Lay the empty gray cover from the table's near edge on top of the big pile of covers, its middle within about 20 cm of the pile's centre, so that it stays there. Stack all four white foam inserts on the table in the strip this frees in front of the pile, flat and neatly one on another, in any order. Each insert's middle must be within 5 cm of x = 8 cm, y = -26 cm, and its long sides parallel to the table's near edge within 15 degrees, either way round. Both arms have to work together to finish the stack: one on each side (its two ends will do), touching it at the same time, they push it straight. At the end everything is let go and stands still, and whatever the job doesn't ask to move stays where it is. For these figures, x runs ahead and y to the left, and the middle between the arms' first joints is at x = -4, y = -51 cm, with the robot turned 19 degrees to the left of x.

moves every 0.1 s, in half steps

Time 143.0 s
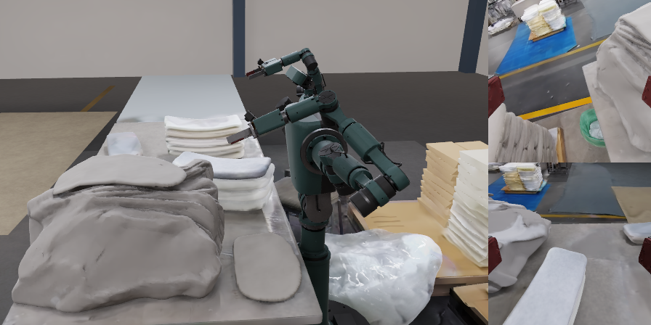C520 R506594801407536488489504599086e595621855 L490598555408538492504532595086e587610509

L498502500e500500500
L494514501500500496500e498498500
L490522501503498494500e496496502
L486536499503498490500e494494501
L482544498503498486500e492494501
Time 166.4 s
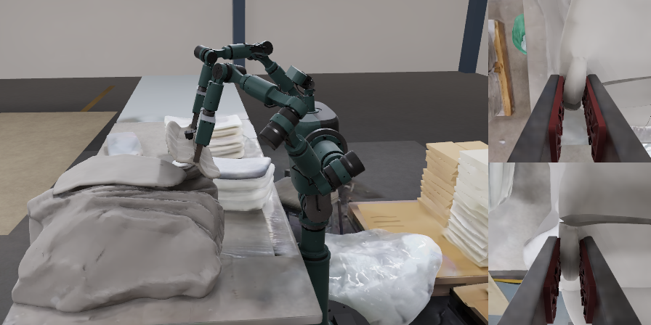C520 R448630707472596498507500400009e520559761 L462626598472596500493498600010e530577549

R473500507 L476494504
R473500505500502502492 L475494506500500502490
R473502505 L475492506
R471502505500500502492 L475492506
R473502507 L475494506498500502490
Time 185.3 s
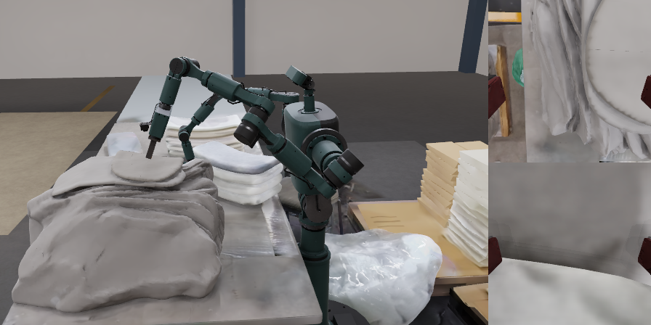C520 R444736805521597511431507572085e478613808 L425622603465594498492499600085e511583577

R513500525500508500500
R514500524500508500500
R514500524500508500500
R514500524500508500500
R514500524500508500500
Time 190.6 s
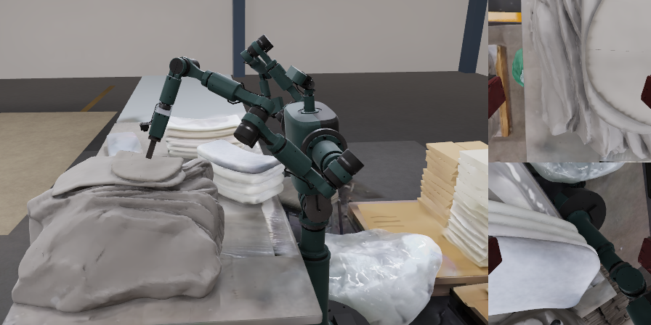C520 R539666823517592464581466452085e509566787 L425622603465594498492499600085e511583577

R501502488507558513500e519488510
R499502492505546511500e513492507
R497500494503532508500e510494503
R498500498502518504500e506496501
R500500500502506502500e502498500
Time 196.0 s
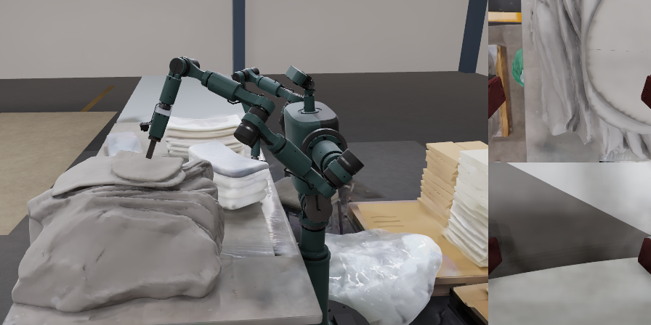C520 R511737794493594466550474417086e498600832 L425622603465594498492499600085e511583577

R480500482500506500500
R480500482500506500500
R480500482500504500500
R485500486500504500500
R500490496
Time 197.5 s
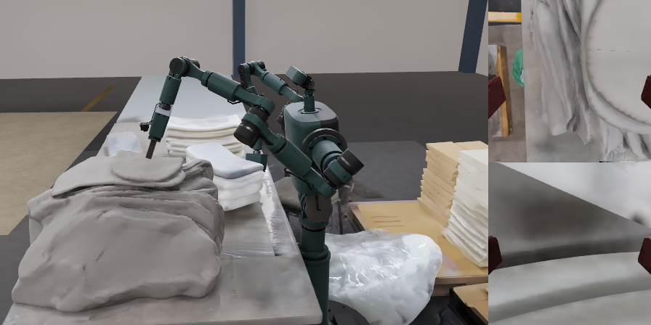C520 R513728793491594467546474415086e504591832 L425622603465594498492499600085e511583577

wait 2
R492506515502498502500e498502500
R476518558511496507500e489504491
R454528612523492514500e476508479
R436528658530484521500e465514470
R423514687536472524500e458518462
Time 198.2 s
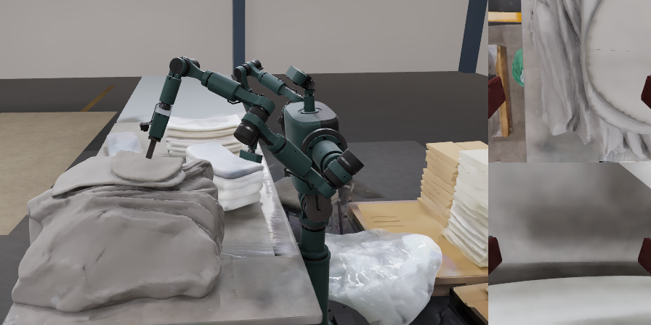C520 R501733821481597482556496418086e499593827 L425622603465594498492499600085e511583577

R416492693536460522500e454522455
R415468682532450517500e453528453
R420448657527442509500e453532449
R429434621522438498500e455534449
R443428589516436485500e461534450
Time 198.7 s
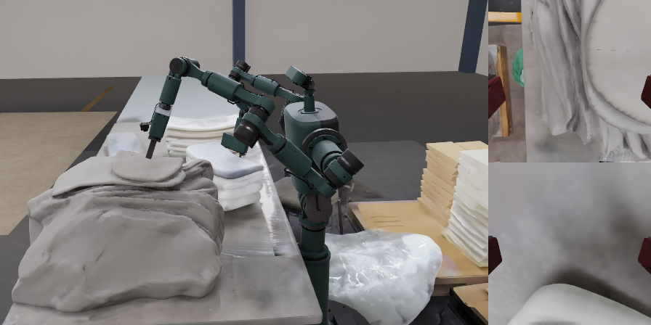C520 R480721863477597495589519458086e487601814 L425622603465594498492499600085e511583577

R458430562512440477500e466534454
R474436542511448471500e472532459
R483444526507460471500e477528466
R490458515506472477500e484522476
R497476508506486484500e491512485
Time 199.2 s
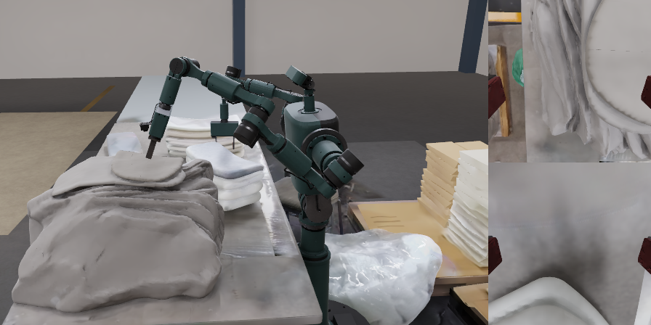C520 R475706872502600498600498496086e481608805 L425622603465594498492499600085e511583577

R500490502501496494500e496504496
hold
hold
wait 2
R486494495498496500500e500498498
R454476479494486501500e502490498
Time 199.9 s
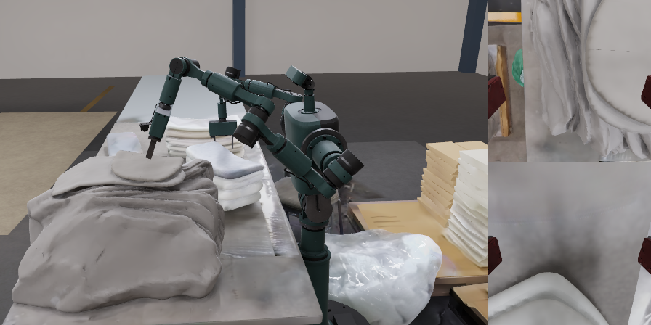C520 R472705870503600497600497500086e481608805 L425622603465594498492499600085e511583577

R419450462488474503500e506478497
R401426446486464503500e510470497
R402408434488458501500e513466493
R415394429490458497500e513464493
R432390433495462493500e514466497
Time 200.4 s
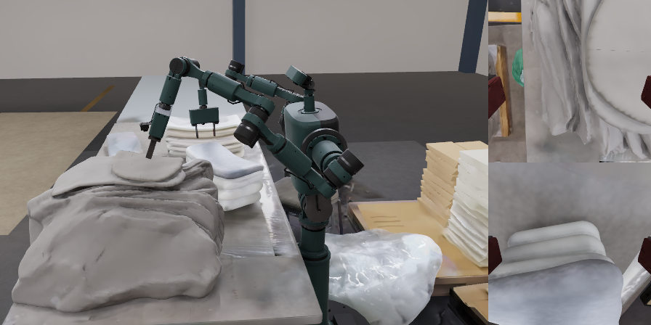C520 R448682854507599487594498534086e483600803 L425622603465594498492499600085e511583577

R454400443499466492500e514470499
R472420457501474492500e510478499
R487452475500486496500e506488499
R497482492e502494498
hold
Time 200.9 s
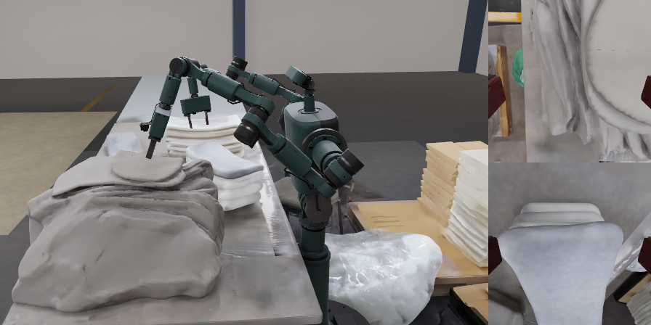C520 R442667846513599489587494549086e485597803 L425622603465594498492499600085e511583577

hold
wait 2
R494520499e494510499
R480572498500496500500e482538500
R470634497498494502500e470570503
R472680495498494502500e465596507
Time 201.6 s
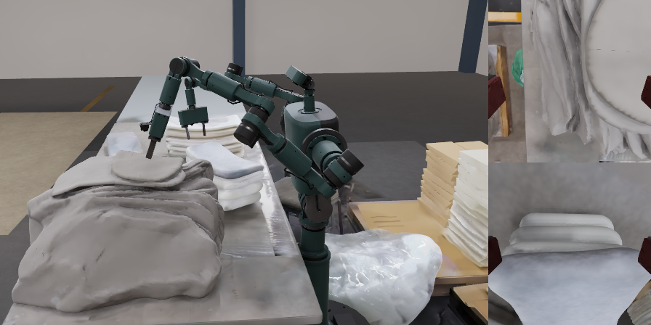C520 R438687845512599489585495552086e481607803 L425622603465594498492499600085e511583577

R486706495498498502500e469610507
R504710498e477616510
R520688504498504502500e487608513
R528648505500506502500e495586510
R522590504e499552506
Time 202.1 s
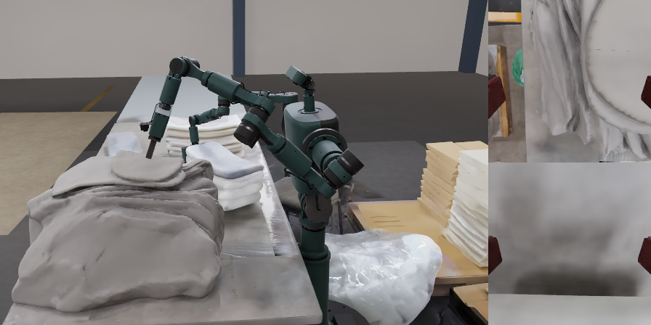C520 R440735846510599488587497550086e476631805 L425622603465594498492499600085e511583577

R510534501e501520506
R502506500
hold
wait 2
R507500493 L511502495500498498500
R512500483 L523504490500496496500
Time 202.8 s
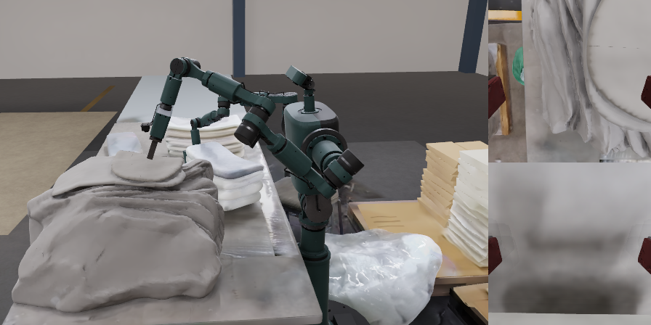C520 R442737845510599488587497550086e476633804 L427622602466594498491499600085e512582575

R514500479500502500500 L525504487500494498500
R514498479 L523502488500494498500
R512498479 L523502488502494498500
R512500479 L525504488502494498500
R514500479 L525504487500494496500
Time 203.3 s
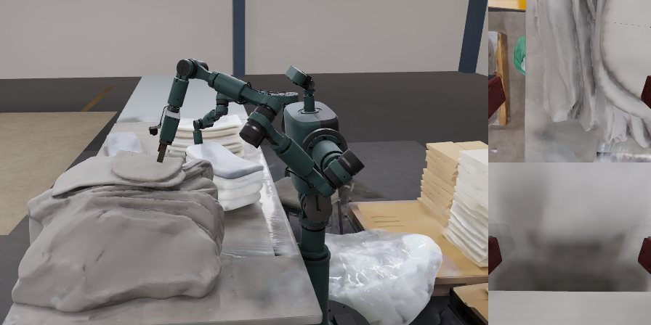C520 R446737840510599488587497549086e475629797 L434624599469595497485498599085e516580568

R512500483500502500500 L521502488500494498500
R514500483 L521502490500494498500
R518500484500502500500 L523504488500494498500
R518500482500504500500 L523504488502494498500
R518500482 L523502488502494496500
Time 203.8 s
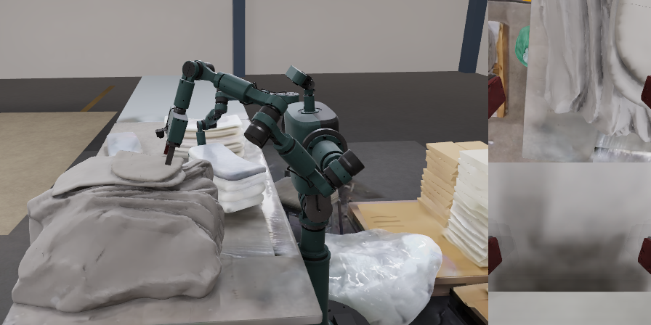C520 R450737835510599488588497547086e474625792 L440625596471596496479497598085e519579563

R518500482500502500500 L525504488500494496500
R518500482500504500500 L525504488500494498500
R518500482 L523504488502494498500
R516500485 L521502490502494498500
R516500484500504500500 L521502488500494498500
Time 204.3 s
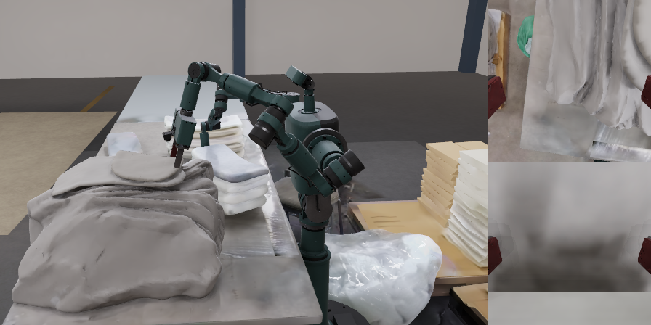C520 R455737831509599488589497545086e474622788 L447626593474596496474497596085e523578558

R516500482 L523504488500494498500
R516500482498502500500 L525504488500494498500
R518500482500504500500 L525504488500494496500
R518500482 L523504488502494496500
R516498482500502500500 L523504488502494498500
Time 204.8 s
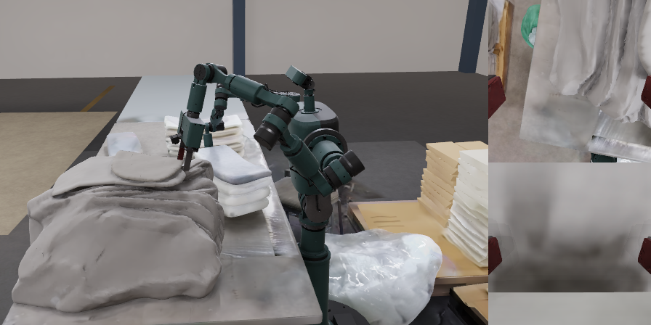C520 R460737826509599487591497542086e474619783 L453627590477597495468497595085e526578553

R516500482498504500500 L525504488500494498500
R516500484 L523504490500494498500
R516500484 L521504490502494498500
R516500482500504500500 L523504488502494498500
R516500482 L523506488500494496500
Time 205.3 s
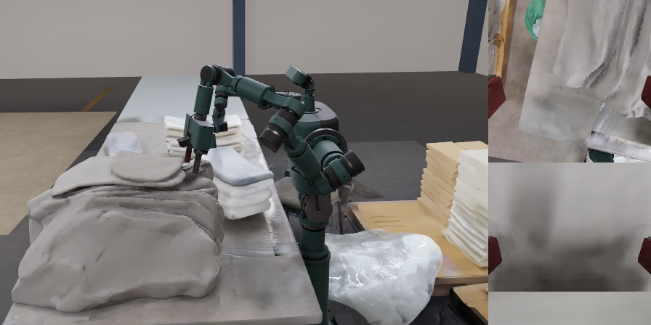C520 R464737821509599487592497540086e475616780 L460629588479598495463497593085e530578549

R516500482 L523506488500494496500
R516500482500504500500 L525506488502492498500
R516500482 L525506488502492498500
R516500480 L523506488500494498500
R516500484500502500500 L521506490500494498500
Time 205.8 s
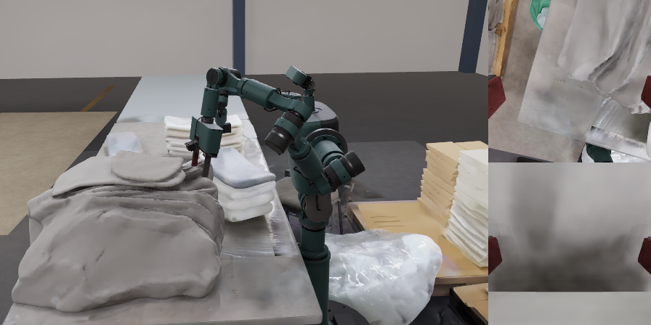C520 R469737816508599486593497537086e475614777 L466630585482598495457497590085e533578544

R516500484500504500500 L521506490502494496500
R514500481 L521508490502494496500
R514500479500504500500 L523510490502492498500
R516500480 L523510490502492498500
R516500482 L523510488502492498500
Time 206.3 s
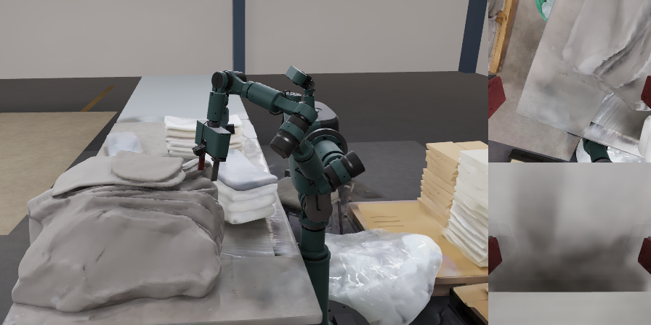C520 R473737811508599486594497535086e476612773 L472633582485599496451496587085e536580540

R516500482500504500500 L523510488502492496500
R516498480 L521510490502492496500
R514498483 L519510492502494498500
R514500483500504500500 L519510490502494498500
R514500479 L521512490502492498500
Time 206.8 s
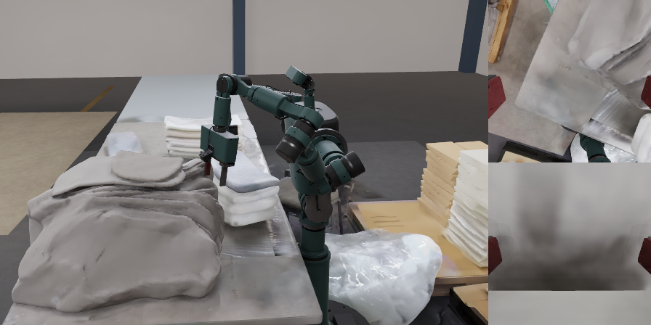C520 R477737806508599486595497532086e477610770 L478636580488599497445496583085e540582536

R514500479 L521514490502492498500
R514500479500504500500 L521514490502492496500
R516500480 L521514490502492496500
R516500480 L521514490502492498500
R514500479500504500500 L521514490502490498500
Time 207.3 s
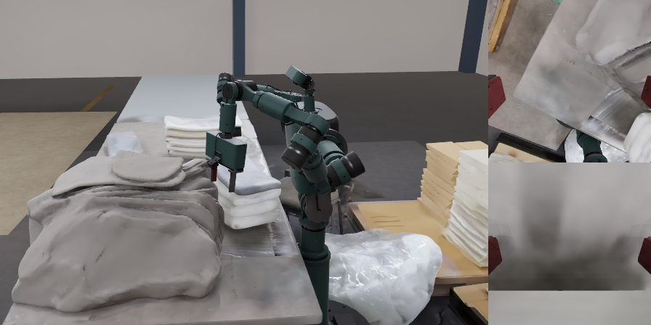C520 R481737801507599486595497530086e478608767 L484640577490600498438496578085e543584531

R512500483 L519512492502492498500
R514500481 L517514492502494498500
R514500479500502500500 L517518492502492496500
R514500479 L519518492502490496500
R514500479500504500500 L519518492502490498500
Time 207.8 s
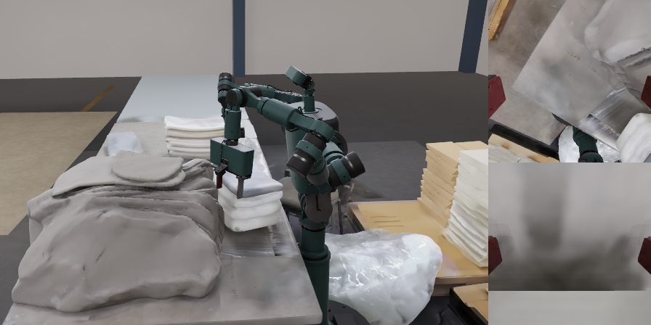C520 R485737796507599486596497527086e479607763 L489644575493600499432496573085e546588527

R514500477 L519518492504492498500
R514500477500502500500 L519516492504492498500
R514500477500504500500 L519516492502490498500
R510500483 L515514493502492498500
R510500483 L513516493502494498500
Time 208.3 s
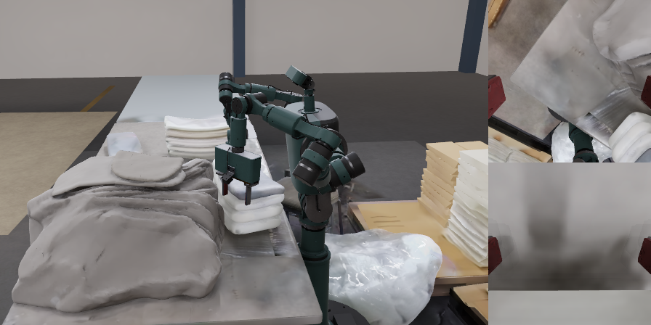C520 R488737790506599486597497525086e481606759 L494649573495600501426496567085e549592523

R514500479500502500500 L515518491502492496500
R515500475 L517520492504490496500
R512500477500504500500 L517522494504490498500
R512500477 L515520493502490498500
R514500477 L515520491502492498500
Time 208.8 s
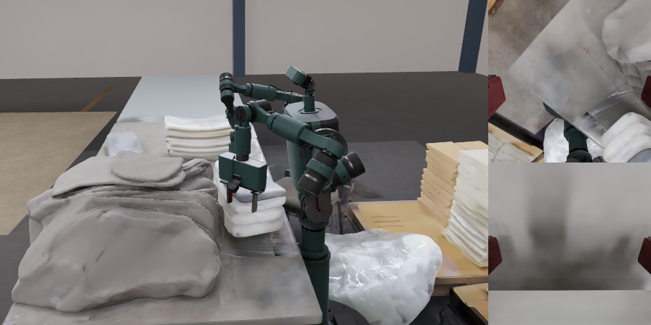C520 R492737784506599486597497522086e482605755 L498654571497600504420496560085e552597519

R515500475498502500500 L517522492504492498500
R508500485 L511514495502494498500
R508500485500502500500 L509514495502494498500
R512500477 L513520495504490498500
R513500475500502500500 L515522493504490498500
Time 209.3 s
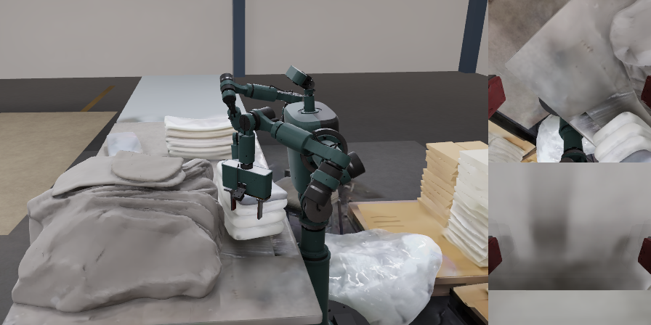C520 R495737779506599485598497521086e484604751 L502659569499600507416495554085e554602516

R513500475500504500500 L515522493502490498500
R513500475 L515522493502490496500
R513500475 L515522493504492496500
R510500477500502500500 L515522493504490498500
R508500485 L508514497502494500500
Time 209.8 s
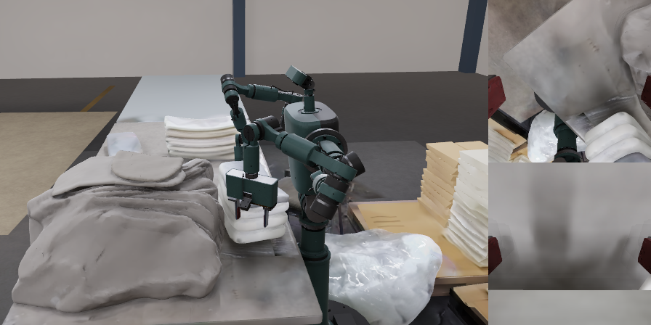C520 R498737772506599485598497519086e487604746 L506665567500600510412496546085e558609512

R508500485500502500500 L508514497502494498500
R508500479 L513520493502492498500
R511500475500502500500 L515524493502492498500
R511500475 L515524493504490498500
R511500475500502500500 L515522493504490498500
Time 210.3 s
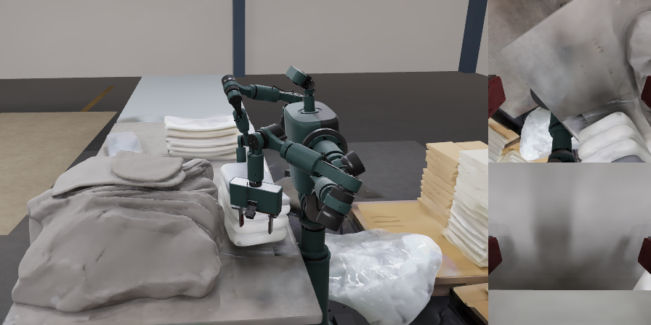C520 R501737766505599485599497517086e489603741 L509670566500599513408495539085e561615510

R511500475 L515522493504490496500
R511500475500504500500 L513522493504490496500
R506500482 L508514497502494498500
R506500484 L508516497502494500500
R508500479 L511522495502492498500
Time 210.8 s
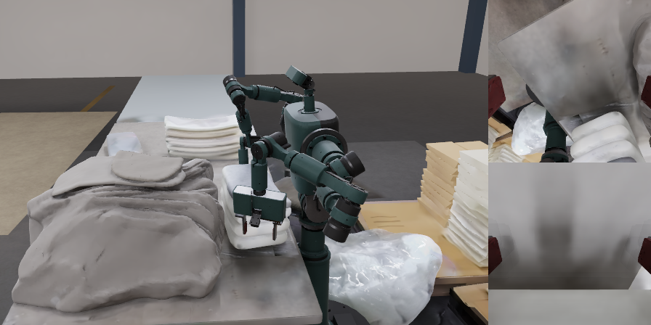C520 R503737761505599485599497515086e493603737 L512676565501599516405496532085e565622508

R509500475 L513524495502492498500
R508500477500502500500 L513524495504492498500
R508500477 L513524495504492498500
R509500475 L513524495502490498500
R509500475500502500500 L513526495504490498500
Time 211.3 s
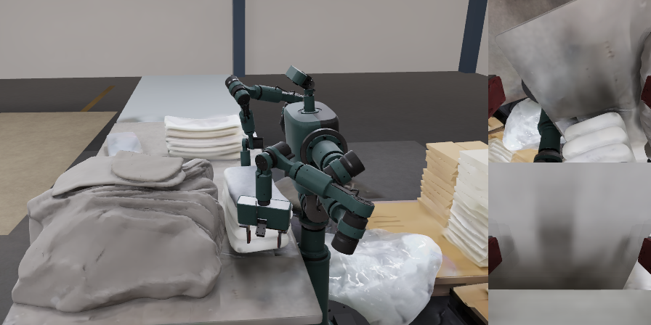C520 R505737754505599485599497513086e497601732 L515682563501598519403497524085e569630507

R506500481 L510520497504492498500
R506500481 L508520497502494498500
R506500477 L508526497502494498500
R507500475500502500500 L508526497504492498500
R506500477 L508526497504492498500
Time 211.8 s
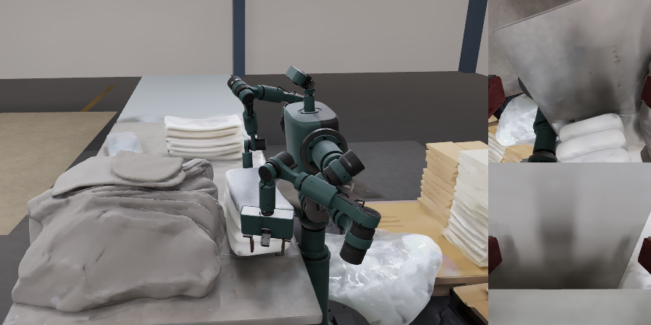C520 R507737748505599485599497512086e501600728 L518689562502598521402498517085e574637507

R506500477 L510526499504492498500
R507500475 L510526499504492498500
R507500475500502500500 L508526497504492500500
R504500478 L508524497502492500500
R504500478 L508524499502494498500
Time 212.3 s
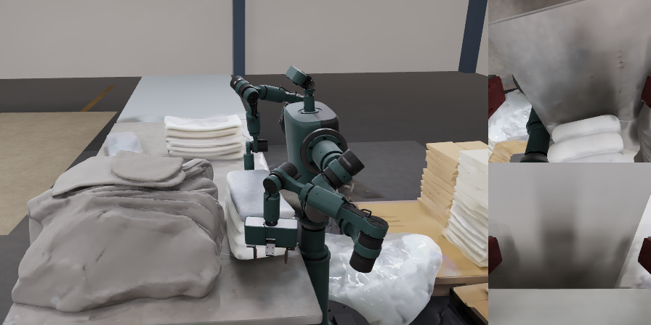C520 R509737742505599485599497511086e505599725 L520696561501597524401498510085e580644508

R504500476 L506526499504494498500
R505500474 L504526498504492500500
R505500474 L506526501502494500500
R504500476498502500500 L506528501502494498500
R506500477 L506528499504494498500
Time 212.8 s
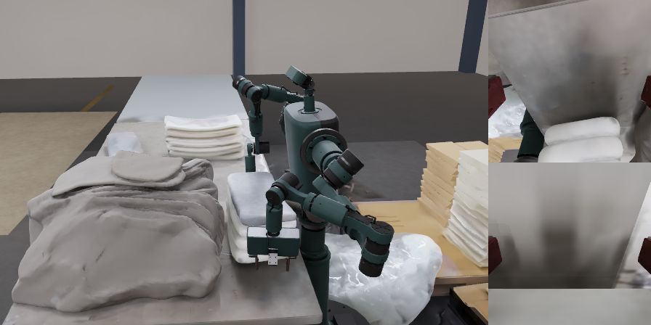C520 R510737735505599484599497510086e508597723 L521703561500596527400498504085e585648509

R504500476 L506526499504494500500
R504500476 L506524499504494500500
R504500478 L506522501502494498500
R502500482 L504520500502494498500
R502500484 L504518498
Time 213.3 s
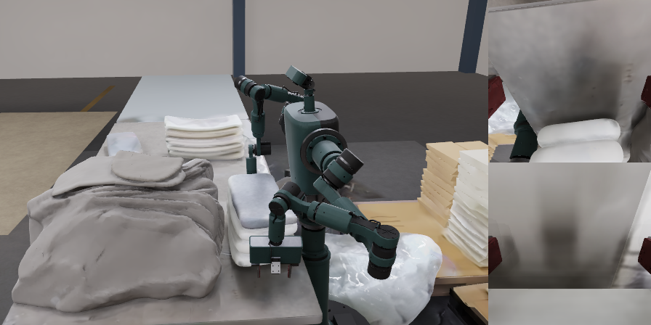C520 R511737730505599484599497510086e511596721 L523709561499595530400499499085e589651510

R502500484 L504516498502496500500
R501500486 L502516500
R501500488500502500500 L502514500502498500500
R503500488 L502512500
R503500488 L502510500502496500500
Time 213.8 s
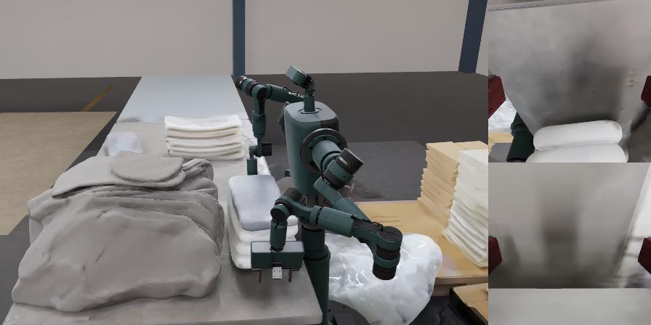C520 R512737727505599484600497509086e512595721 L523712561498595532400499496085e592653511

R501500490 L502510500
R501500492 L502510500
R501500492 L502508498
R501500492 L502506498500498500500
R501500494 L502506500
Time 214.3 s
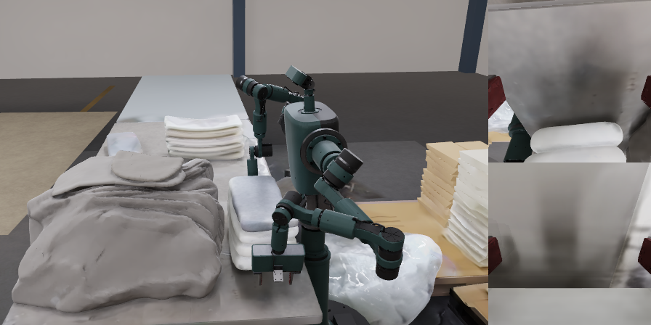C520 R512737725504599484600497509086e513595720 L524715561497595532400499495085e593654512

R501500494 L502506500502498500500
R501500494 L502506500
R501500494 L500508500
R501500494 L500506500500498500500
R501500494 L502506500
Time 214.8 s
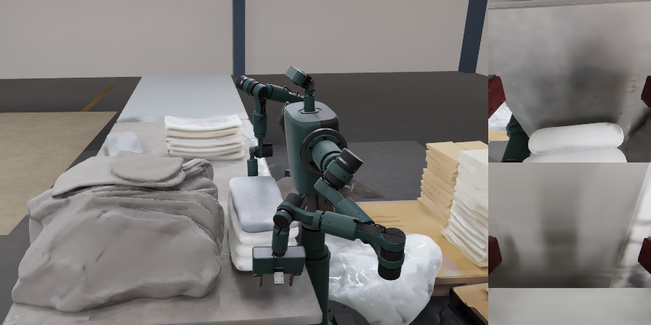C520 R512737723504599484600497509086e513595720 L524716561496594533400499494085e594654512

R501500494 L502506500
R501500494 L502506500502498498500
R501500494 L500506500
R501500494 L500506498
R500500496
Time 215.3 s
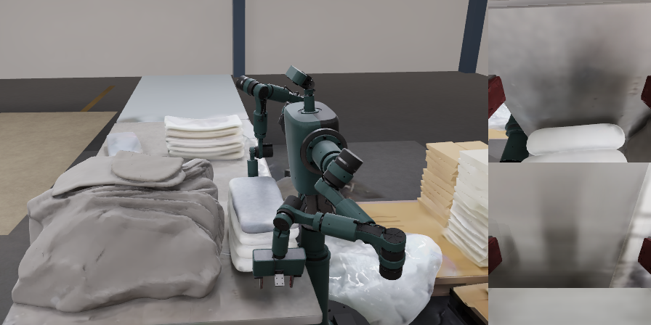C520 R512737722504599484600497509086e514594720 L524718561497594534400499492085e595654512

hold
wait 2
R503500488 L499508506498498500500
R505500474 L497516510496498500500
R505500472500502502500 L497518508496500500500
R505500472 L497518508496502500500
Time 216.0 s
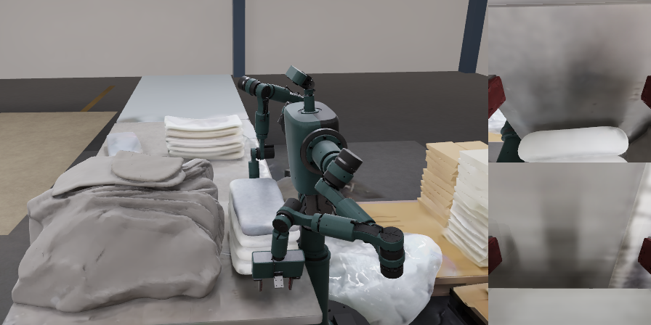C520 R513737717504599484600498508086e516594719 L523721562497595531400499491085e593653511

R505500472 L497518510496502500500
R505500472 L499518510496500500500
R503500472498500500500 L497518510494500499500
R502500482 L499512506
R504500484 L499512506
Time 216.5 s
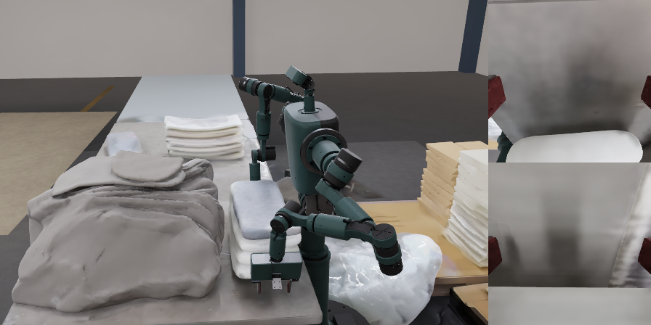C520 R514737710503599484600498508086e517594718 L523725565497596528400499492085e588650509

R504500476498502502500 L497516508496500500500
R505500472 L497518510
R505500472 L497518510496500500500
R505500472 L499518510494500499500
R503500472 L499518510
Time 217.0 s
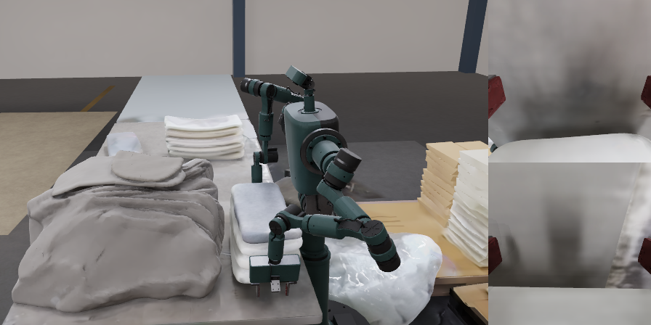C520 R515737703502598483600499507086e519594717 L522730567497597524400499492085e582646508

R503500472 L497518510496500500500
R504500482 L499512506
R504500484498502502500 L499508506
R504500480 L499508510498500500500
R504500480 L499508510
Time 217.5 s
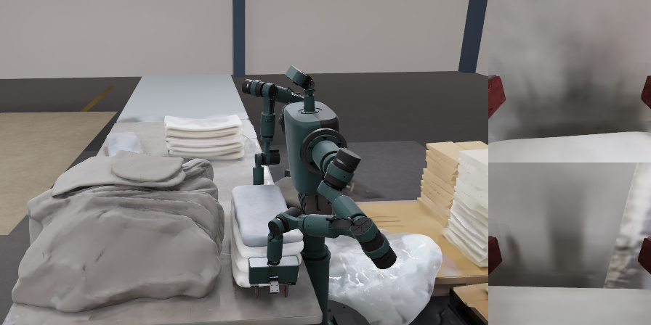C520 R516737698502598482600500506086e521594716 L521733569497598521400499491085e576644507

R502500482 L499508508498502500500
R502500484 L499508508
R504500484 L499506508498500500500
R503500486 L499506506
R501500488 L499506506
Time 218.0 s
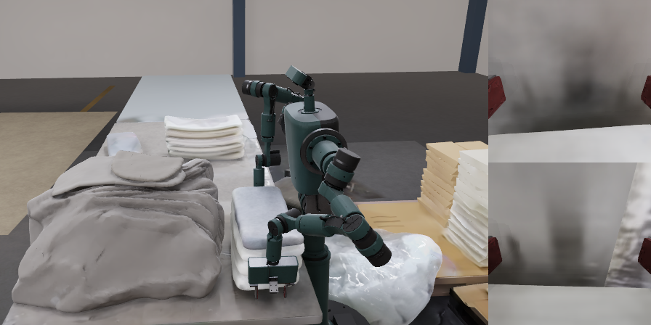C520 R516736694501598482600500506086e521594715 L521735571497598520400499492085e572642507

R501500490 L499504506
R503500490 L499504506498500500500
R503500490 L500504504
R501500492 L500504504
R501500492498502500500 L500502504
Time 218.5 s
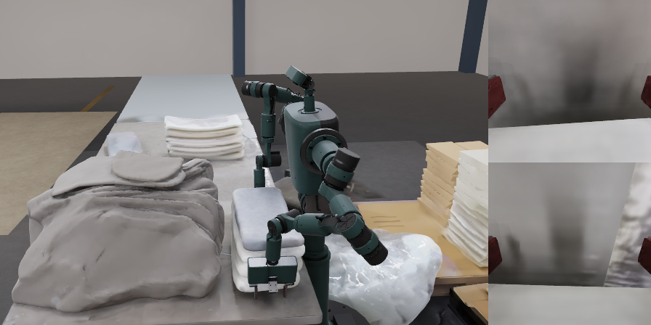C520 R517736691501598481600500506086e521594715 L521736573497598519400499492085e569641507

R501500492 L500502504
R501500494
R501500494 L500502502498500500500
R501500494 L500504502
R501500494 L500502504
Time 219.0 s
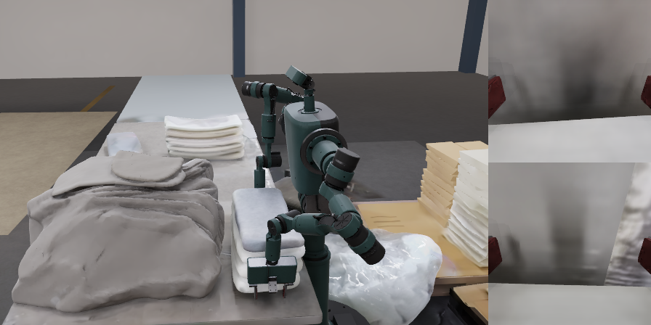C520 R517736690501598481600500505086e521594715 L520737573497598518400499492085e566641507

R501500494 L499500506
R501500492 L499500508
R501500492 L501500508
R501500492 L501500506
R501498490 L499500508
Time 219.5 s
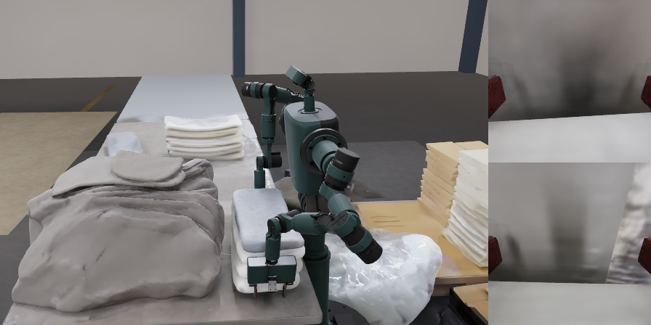C520 R517737689501598482600500505086e521595715 L520737574497598517400499491085e565640507

R501498492 L499500506
R501500494
R500500496
R500498496
R501498494
R501500494
R500500496
R500498496 L500498504
R501498494
R501500494
R502500496
R500498496
R501498494
R501500494
R500500496
R500490504 L501492494
R499484514 L502484484
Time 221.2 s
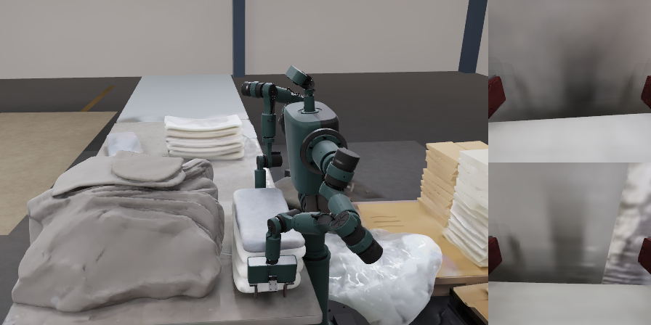C520 R518736690501598482600499505086e521594716 L521736573498598518400499492085e566640507

R500482516 L500482482
R498482518 L500482482
R498482520 L500482480
R498482522 L500482478
R498486518 L500484484
